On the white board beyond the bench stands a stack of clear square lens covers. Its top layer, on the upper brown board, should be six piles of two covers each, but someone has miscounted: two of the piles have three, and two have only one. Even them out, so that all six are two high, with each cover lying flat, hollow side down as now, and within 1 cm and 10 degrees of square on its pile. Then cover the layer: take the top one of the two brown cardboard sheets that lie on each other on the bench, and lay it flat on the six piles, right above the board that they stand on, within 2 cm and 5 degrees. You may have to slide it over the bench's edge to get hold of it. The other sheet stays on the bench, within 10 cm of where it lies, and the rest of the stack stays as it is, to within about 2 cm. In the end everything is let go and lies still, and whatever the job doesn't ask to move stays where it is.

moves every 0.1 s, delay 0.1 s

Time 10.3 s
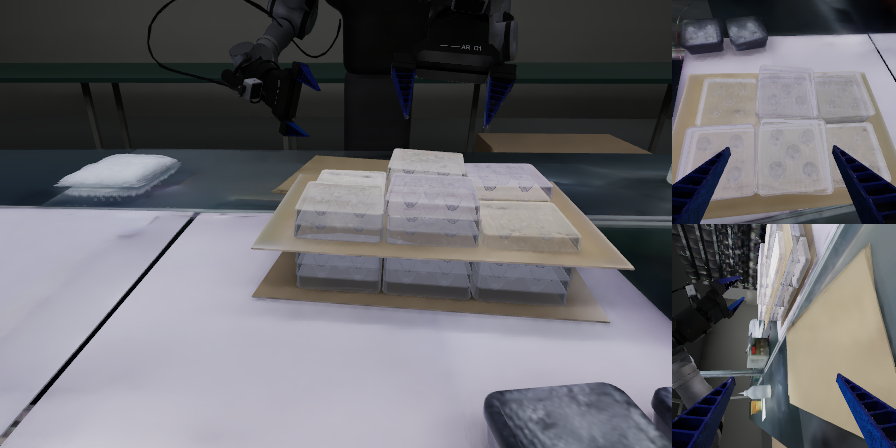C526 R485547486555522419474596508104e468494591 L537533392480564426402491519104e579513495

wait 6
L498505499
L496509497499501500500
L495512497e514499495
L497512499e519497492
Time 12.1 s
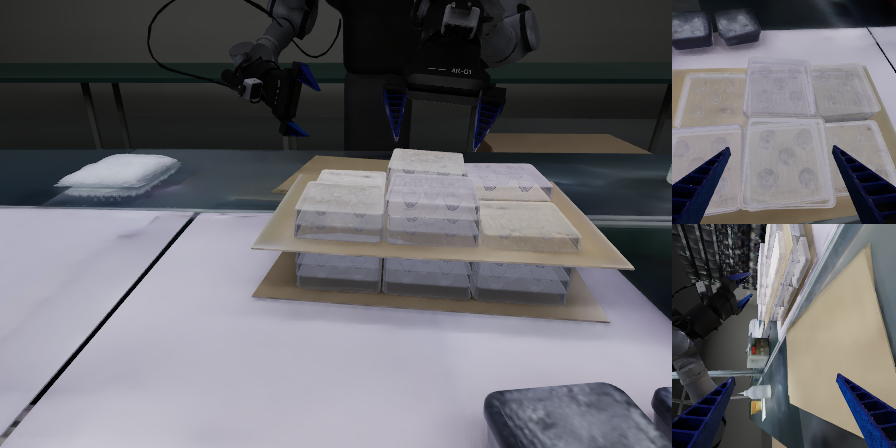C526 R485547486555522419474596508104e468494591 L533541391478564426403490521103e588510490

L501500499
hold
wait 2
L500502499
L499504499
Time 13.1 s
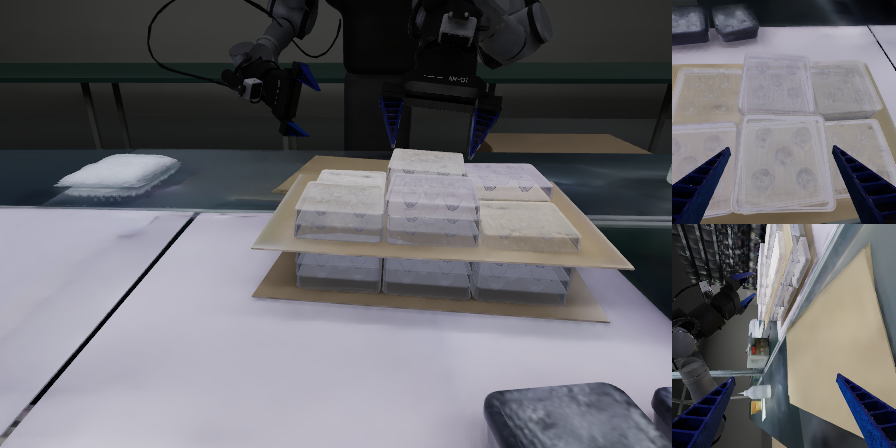C526 R485547486555522419474596508104e468494591 L533543390478564426403491521103e591508488

L498504500
L499505500
L499504501
L498504502e506495495
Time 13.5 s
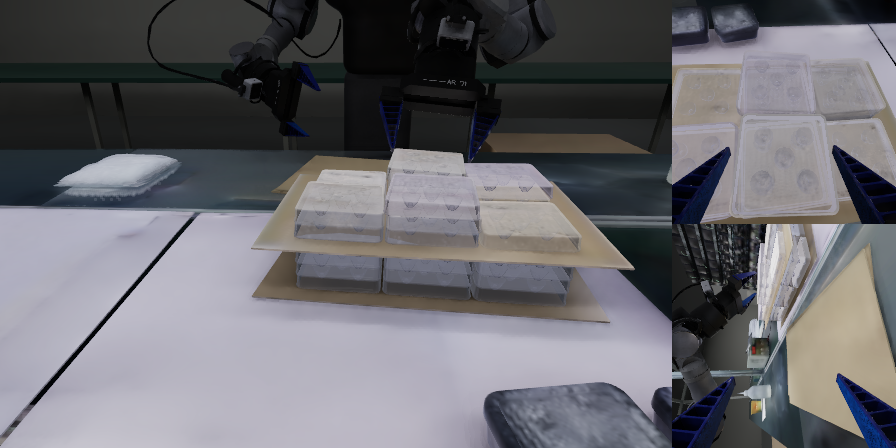C526 R485547486555522419474596508104e468494591 L533544390478563426403491521103e593507486

L497504502e506494494
L498502500
L497503500499501498500
L498503500499500496500
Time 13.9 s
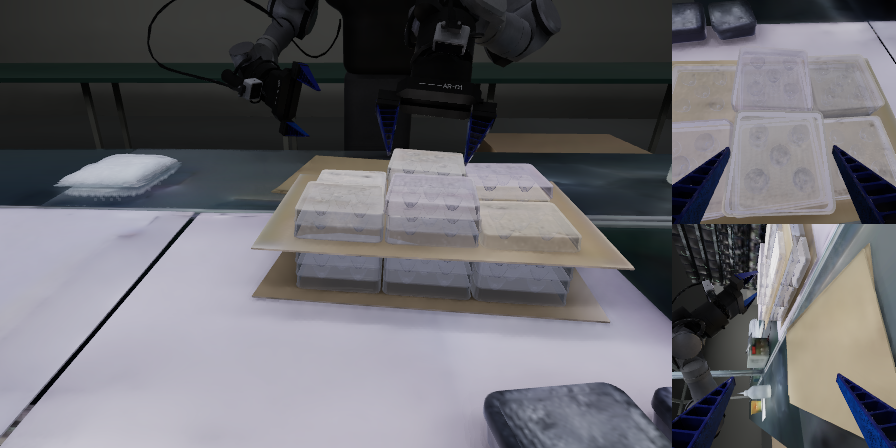C526 R485547486555522419474596508104e468494591 L532545390479563426403492522103e593506485

L497503501499500496500
L497503501499500496500e499494493
L499504501500500496500e501493492
L501503499500501496500
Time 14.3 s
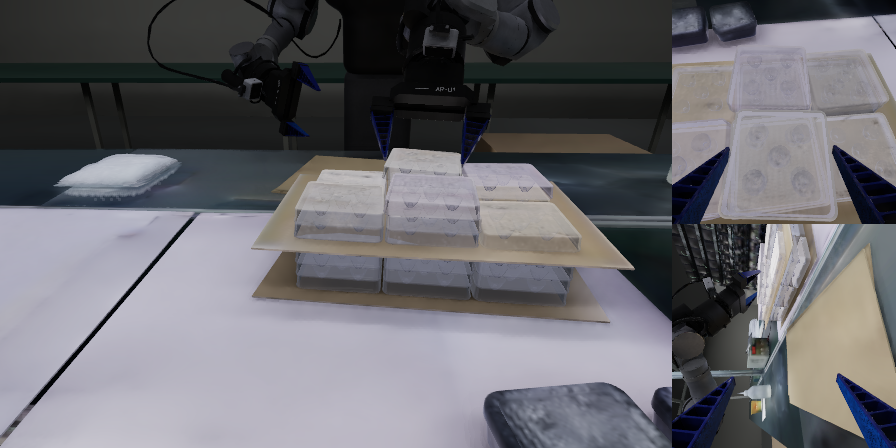C526 R485547486555522419474596508104e468494591 L530547391482563425402498522103e592505484

L501502500500500498484
L501501500500500499484
L501501500500500500487
L500501500500500500488
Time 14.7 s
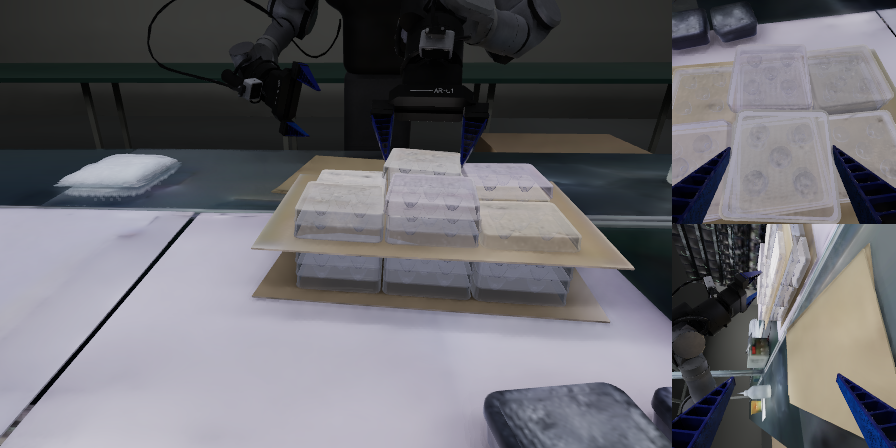C526 R485547486555522419474596508104e468494591 L531547391483564425402500522101e592504483

L501501500500500500488
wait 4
L500497500
L500494500
L499487500
L498480499
L487481500499499500490
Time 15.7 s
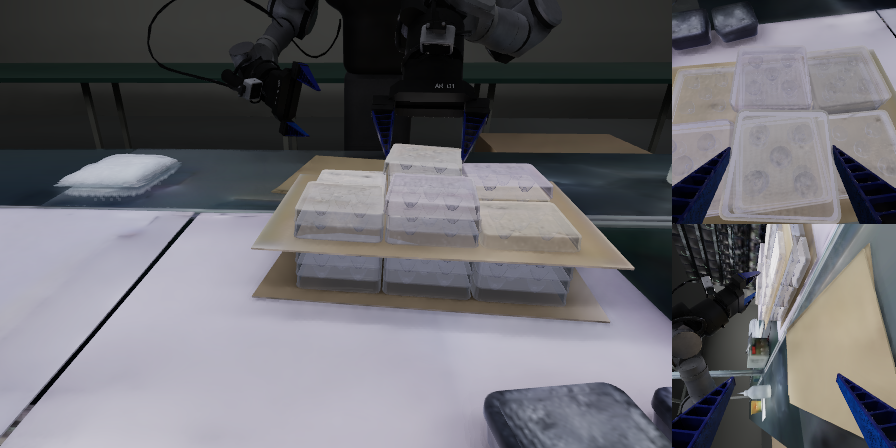C526 R485547486555522419474596508104e468494591 L531544391483564425402500522101e591503482

L478485501e484490489
L467491503500498501490e477489488
L467496503499497500490
L469498504
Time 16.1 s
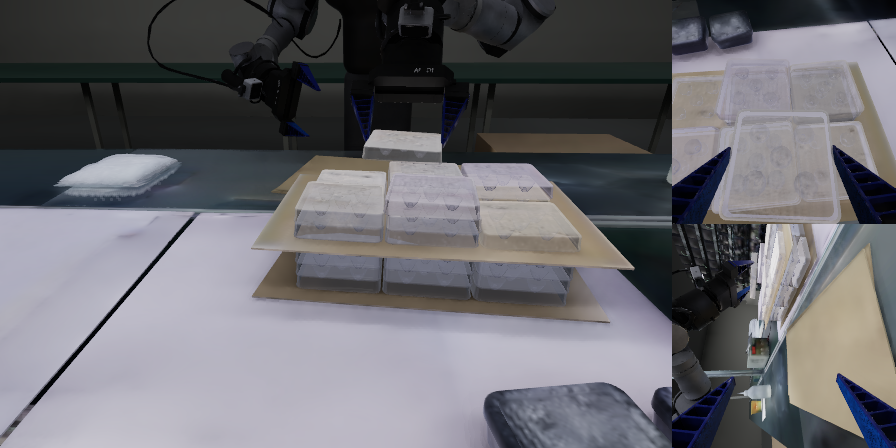C526 R485547486555522419474596508104e468494591 L520540392486564424402500518101e585500479

L483499502
L487498501500499500490e490488491
L485499501500498500490e489486490
L484497500
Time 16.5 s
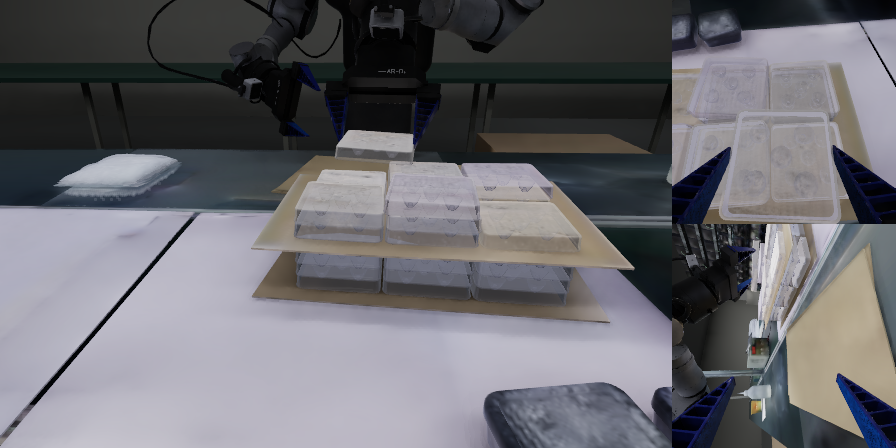C526 R485547486555522419474596508104e468494591 L513540393487564424401500516101e578498477

L486498501
L489498501500499500490
L491498500e494488492
L492498500e497487491
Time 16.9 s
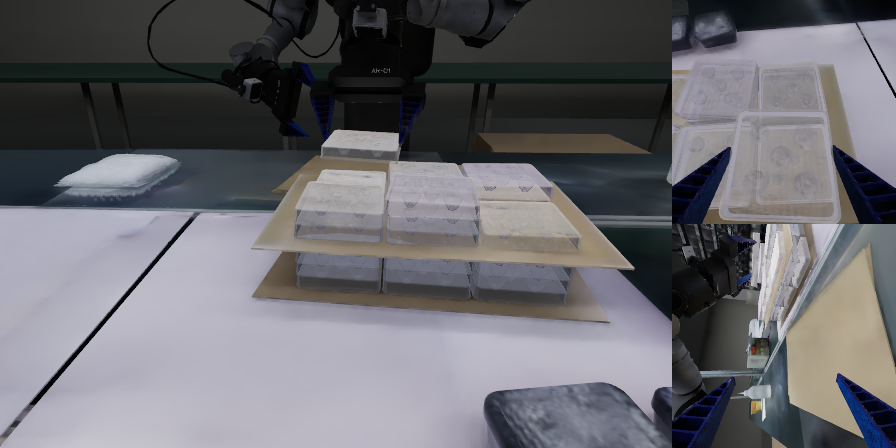C526 R485547486555522419474596508104e468494591 L508541394488565425401499515101e574495476

L495496498
L494498500
L492498501499499500490
L492497500e495489494
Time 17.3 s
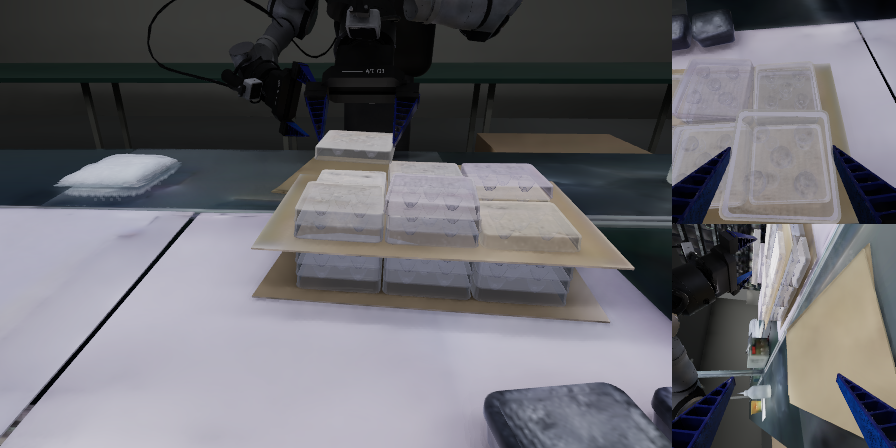C526 R485547486555522419474596508104e468494591 L507541394489564424401500514101e573492474

L495498500e499490493
L500496497
L499498500
L499498500
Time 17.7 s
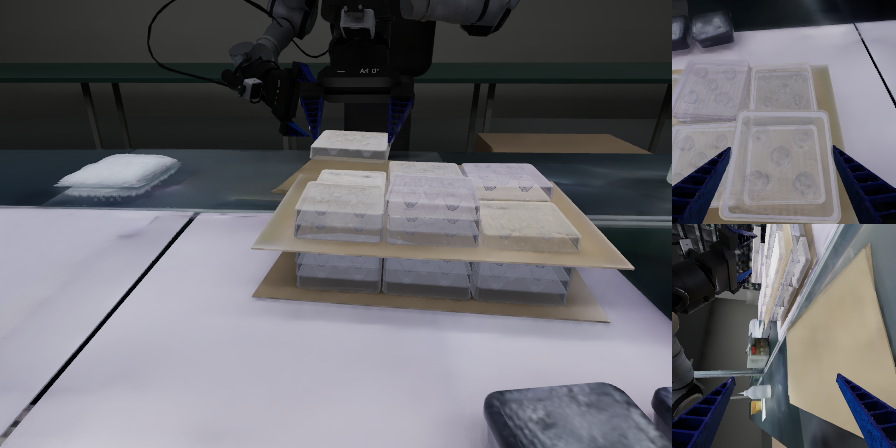C526 R485547486555522419474596508104e468494591 L506541394489564424401501514101e572490473

L499498499
L499498499
hold
hold
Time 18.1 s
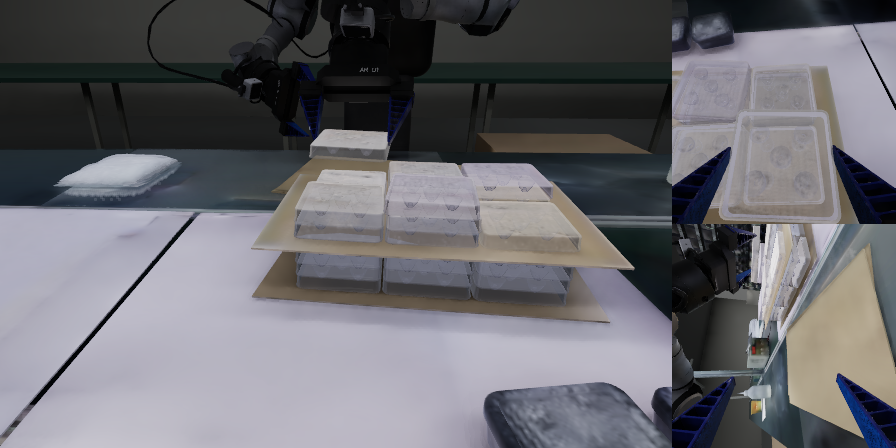C526 R485547486555522419474596508104e468494591 L506540394489564423401501514101e571490473

hold
L499503499500498500490
L500506498499496500490
L500511498
L500514500e498496498
L501512501e500495496
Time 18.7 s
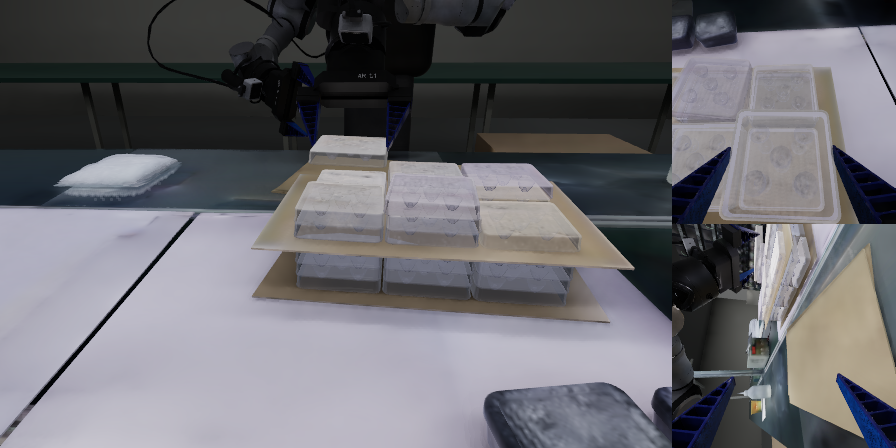C526 R485547486555522419474596508104e468494591 L505544394492563423401500510101e569490473

L502506498
L501508499
L501508500
L500506501
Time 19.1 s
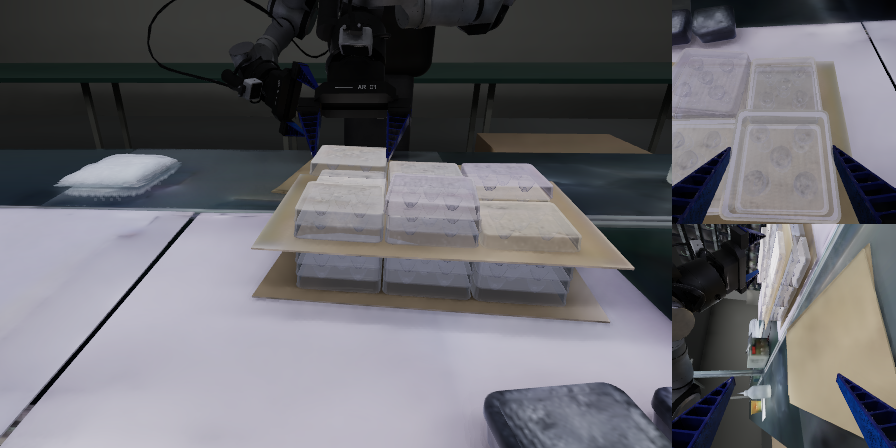C526 R485547486555522419474596508104e468494591 L506547393492563422401501511101e569489473

L500506501e500494497
L500507501e500494496
L502504498
L501505499
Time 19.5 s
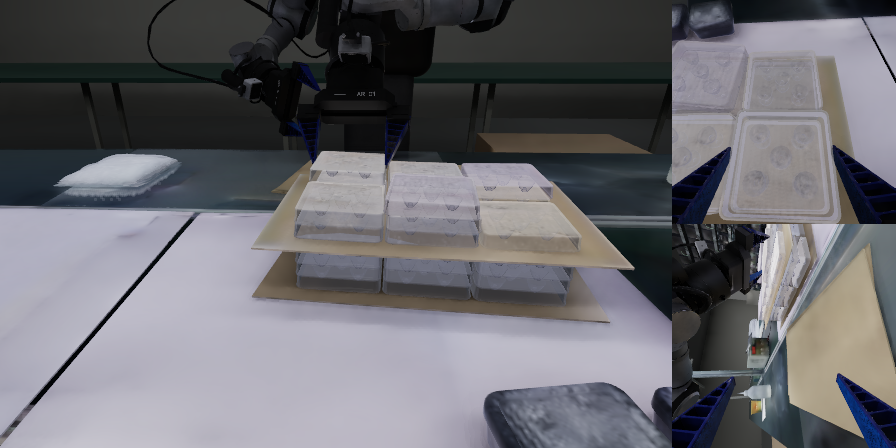C526 R485547486555522419474596508104e468494591 L506549393492563423401501511101e568488472

L500505500
L500503501501500500514
L501502501
hold
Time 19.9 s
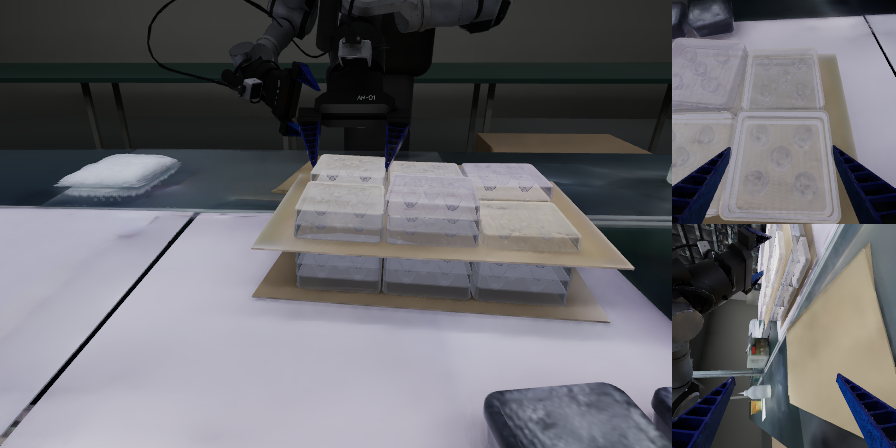C526 R485547486555522419474596508104e468494591 L505550393492563423401500511102e568488473

hold
hold
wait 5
L500497500
L500493500
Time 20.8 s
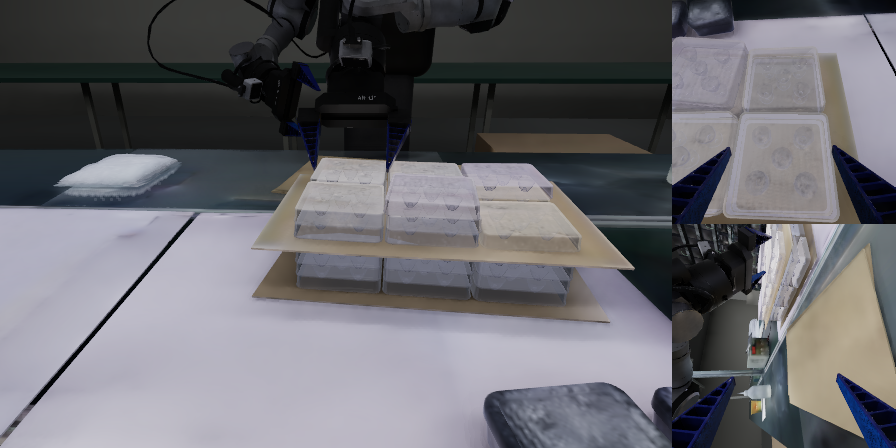C526 R485547486555522419474596508104e468494591 L506550394492564423401501511102e568488472

L500485499
L500478497
L508480488498502501500
L515486479497503502500e522489489
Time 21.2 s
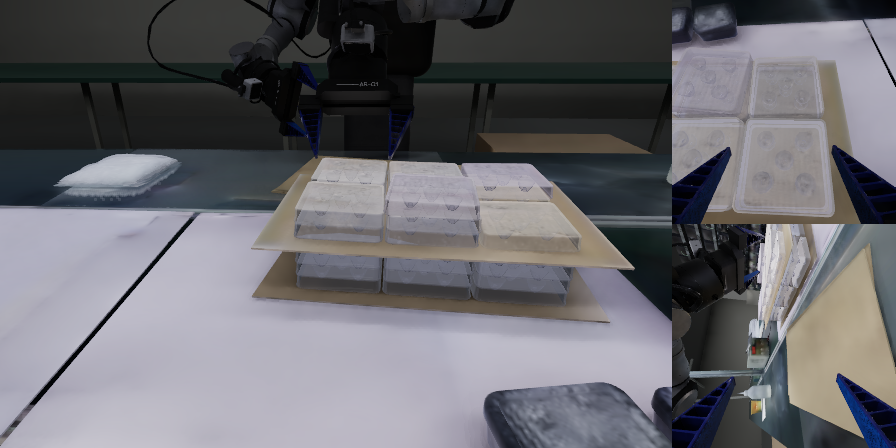C526 R485547486555522419474596508104e468494591 L508543390490563423401500512102e573485470

L522494474498502503500e523491491
L521495473497503503500
L520498476498502503500
L521500476498502502500
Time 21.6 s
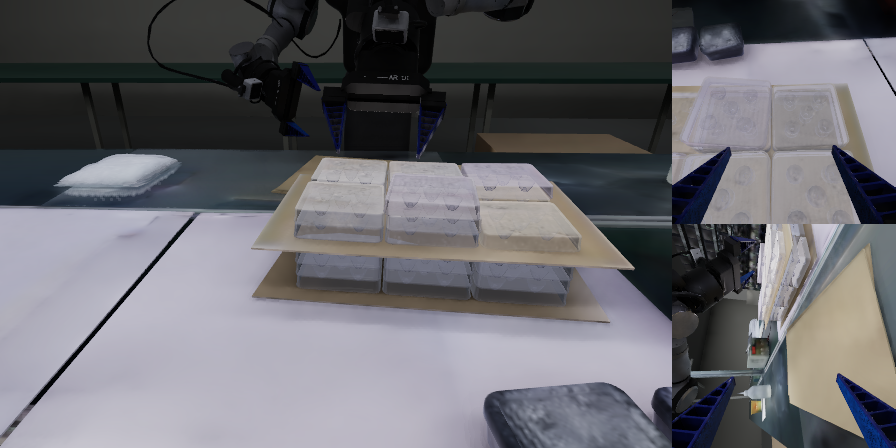C526 R485547486555522419474596508104e468494591 L516541381486560421401496515102e581483467

L521499475498502502500
L522500477498501502500
L512500486
L510501489499501501500
